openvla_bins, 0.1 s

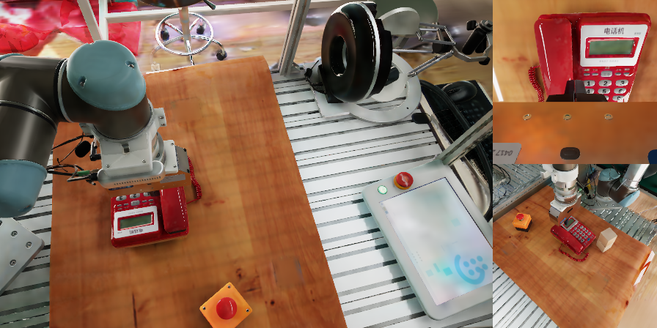R -184 56 721, -8 45 89, -98 14 -16, 0. Camera 817, 8 -45 -89

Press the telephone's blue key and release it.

117 119 142 128 128 128 0
